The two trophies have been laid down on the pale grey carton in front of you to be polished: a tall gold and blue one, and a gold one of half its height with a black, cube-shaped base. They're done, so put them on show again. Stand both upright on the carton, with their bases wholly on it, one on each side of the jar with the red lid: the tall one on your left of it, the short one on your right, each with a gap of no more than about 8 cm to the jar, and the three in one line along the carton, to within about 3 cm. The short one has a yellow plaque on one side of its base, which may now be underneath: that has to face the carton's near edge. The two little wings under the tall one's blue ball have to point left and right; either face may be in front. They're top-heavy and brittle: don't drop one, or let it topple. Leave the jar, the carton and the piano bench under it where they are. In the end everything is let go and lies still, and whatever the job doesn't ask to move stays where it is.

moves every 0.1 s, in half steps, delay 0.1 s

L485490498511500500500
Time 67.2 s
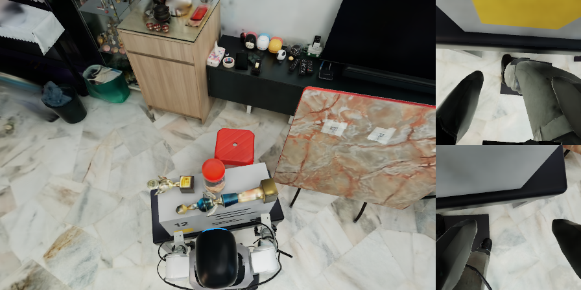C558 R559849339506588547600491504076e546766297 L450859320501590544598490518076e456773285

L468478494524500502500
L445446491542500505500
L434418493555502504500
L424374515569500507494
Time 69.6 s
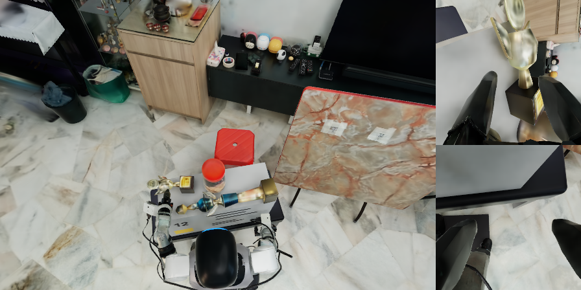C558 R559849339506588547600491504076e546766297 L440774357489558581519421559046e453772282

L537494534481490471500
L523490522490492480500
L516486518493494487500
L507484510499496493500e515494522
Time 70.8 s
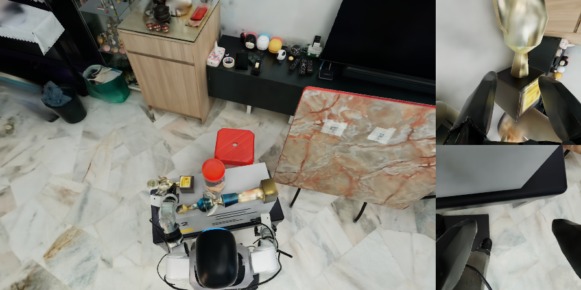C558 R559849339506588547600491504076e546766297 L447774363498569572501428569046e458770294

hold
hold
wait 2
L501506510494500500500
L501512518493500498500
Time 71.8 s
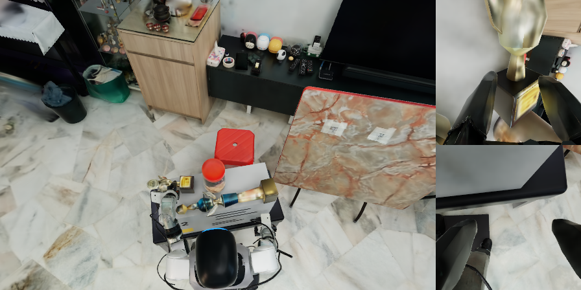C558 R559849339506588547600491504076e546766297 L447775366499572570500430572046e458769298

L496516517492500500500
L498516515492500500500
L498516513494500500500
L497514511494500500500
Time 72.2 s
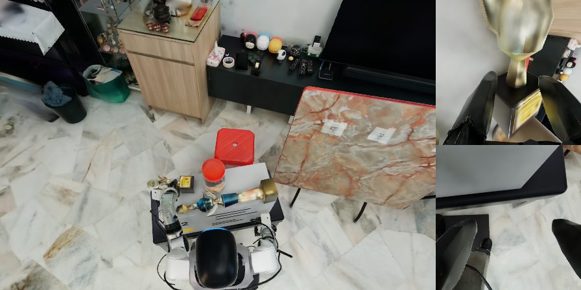C558 R559849339506588547600491504076e546766297 L447778369500575566499434575046e457767300

L498512510e508494512
L498510510496500501500e509494513
L497510508
L495510507496500501500
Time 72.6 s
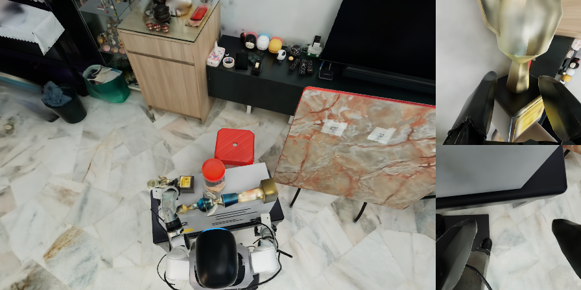C558 R559849339506588547600491504076e546766297 L447780371501576564499436576046e458767302

L498508507
L500506508497502500500
L497506508
L498506507497502500500
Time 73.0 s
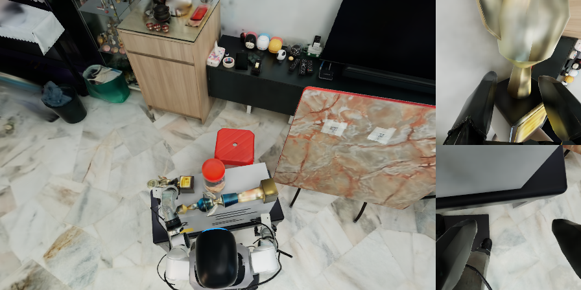C558 R559849339506588547600491504076e546766297 L447781372501578563499437578046e458766303

L498506507
L500504508497500500500
L500506508
L500506508497500500500
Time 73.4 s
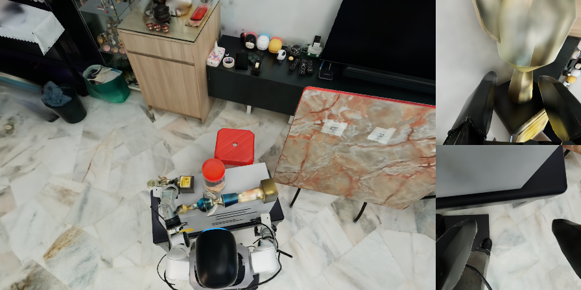C558 R559849339506588547600491504076e546766297 L447783373502579561499439579046e457765304

L497508508
L497504506
L496500504499500501460e507496507
L497498503500500503460e508496506
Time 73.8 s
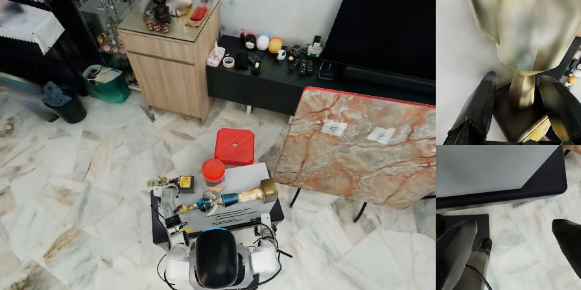C558 R559849339506588547600491504076e546766297 L447784373503580560498440580039e457765304

L499498501500500503468
L499502499497502503476
L499502499499500501476
L497502500499500501476
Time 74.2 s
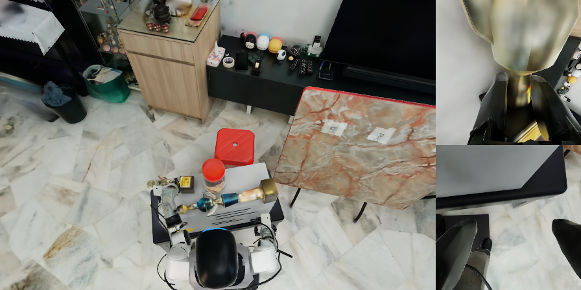C558 R559849339506588547600491504076e546766297 L447783374503579561499439579025e458764305

hold
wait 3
R517490504503496503500 L496486498501496501490
R532478508505494506500 L493470498503492500490
R552448515511488509500 L480446496511478500490
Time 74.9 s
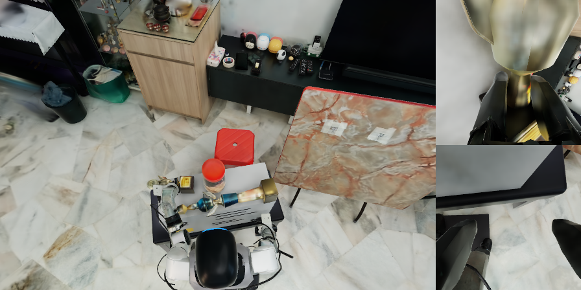C558 R560848339505588547600492505076e548766296 L447783373501580560499440580025e459764305

R559424522515482513500 L476426503523468501490
R560394524514476515500 L471426513531482510490
R551376529512474516500 L467440517529496520490
R539362524508474514500 L461446522531512531490
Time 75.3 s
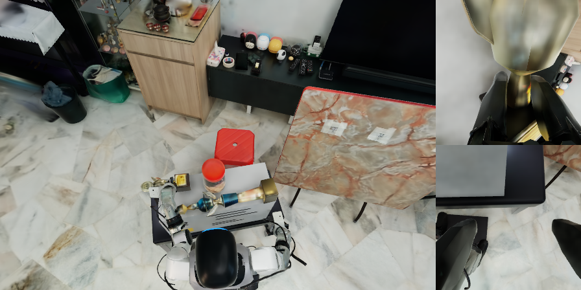C558 R571836340493585552599498517076e557765285 L441776372490576564490435575025e459764305

R532356523507476513500 L464446523531516537490
R516354520504476510500 L467446520532518541490
R515352522503478506500 L474444519535520541490
R502350520500478503500 L477446513534520542490
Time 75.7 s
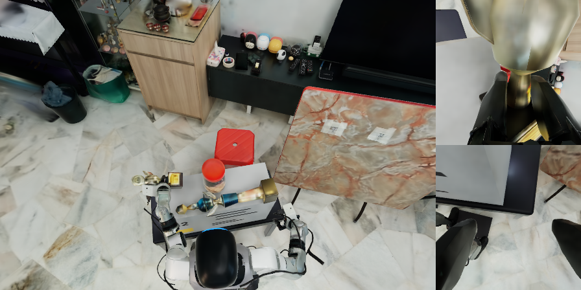C558 R577813343480584550594503533076e568757280 L433770374479563575511426566025e454765302

R495350521497478500500 L477446508534518542490
R477356519496476498500 L481448503534518542490
R469356520497474494500 L483450499532518544490
R455360519498474491500 L482452495531518545490
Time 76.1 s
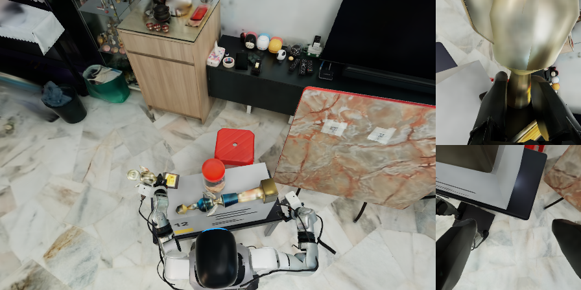C558 R575789346473586543587503548076e576746283 L428766374474546585537424553025e449767296

R447362519498472489500 L485452492531520545490
R431376517499470487500 L485454487529520544490
R420392514501468486500 L484454482529520544490
R402424517502462485500 L484456477527522544490
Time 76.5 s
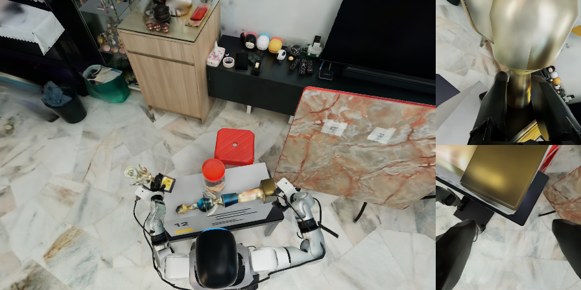C558 R564765351473588538576496565076e579732292 L425763372474529592562432538025e443768288

R390450520501456483500 L483456475525522545490
R380494521491448478500 L483458470525522545490
R382522522485446475500 L480458467525520545490
R403546524479446471500 L478458461522520545490
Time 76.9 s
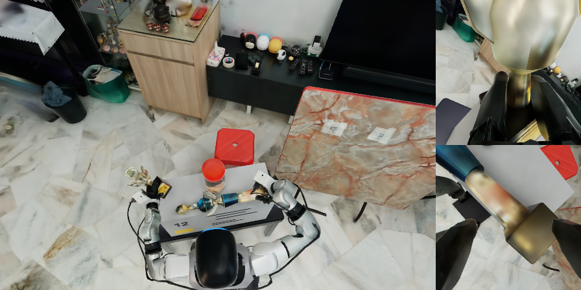C558 R541755355470591530550489586076e574724307 L422762367483516597582448523025e438766278

R424552527474446469500 L476454459521520546490
R449544525470446473500 L478454455521522546490
R467534523470446476500 L479454454519522548490
R488516516474456483500 L478456455518518543490
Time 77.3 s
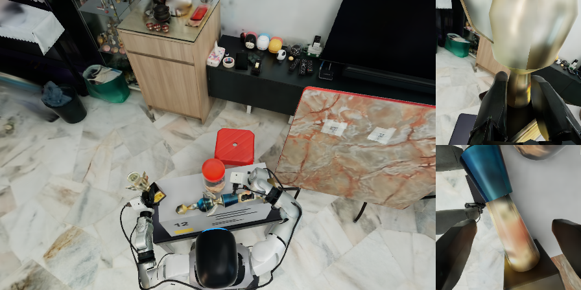C558 R526764358479598503514500599076e561721321 L420760360495508600595471507025e434763269

R495500513481466488500e458470522 L478456458515516540490
R502490511486478494500e471468513 L480456467516514532490
R496490504487482498500 L481458471513510529490
R496492501489486500500 L484462480513506520490
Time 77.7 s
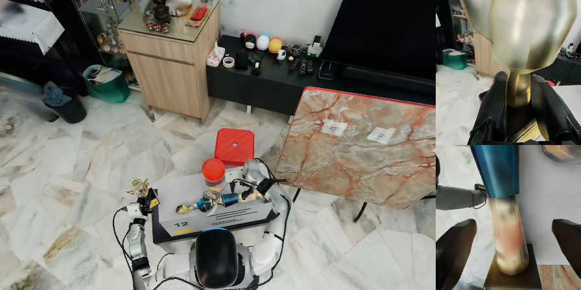C558 R525766359489599487494513599076e554718326 L418759353505505600599490495025e432759263

R494484503492488500500 L487466482512504516490
R494480505493490501500 L486468488511500509490
R493480504493490501500 L488468492510498507490
R494484503493492501500 L487470495510498505490
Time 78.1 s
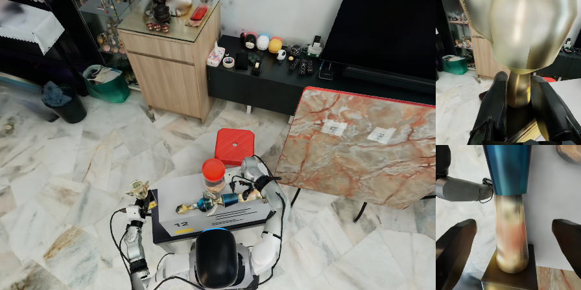C558 R525766358494598479486520597076e550716327 L418758351509504600600497492025e432758262

R496484504493492501500 L490470495510498505490
R496486504 L489470494510498505490
R495488507 L489470494511498503490
R494488508504502504500 L492476497508498503490
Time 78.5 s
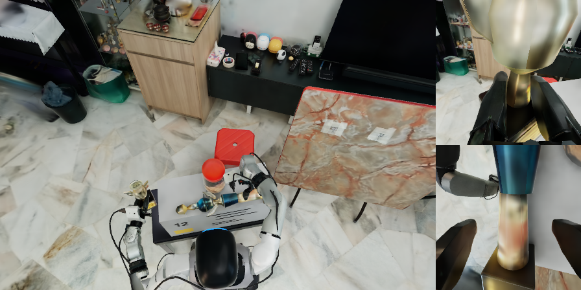C558 R525765357497596473481526595076e546712328 L417757351508503600600498492025e432758261

R493486510507504505500 L496484498
R491486511505502506500 L499494499
R491484511505502506500
R491488508504502504500
